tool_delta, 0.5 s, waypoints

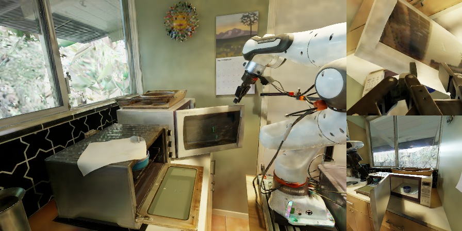R 352 158 935, -33 90 28, -66 -1 -75, 35. Camera 498, -1 24 97, 100 5 0

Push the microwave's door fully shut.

R535494548504502506499
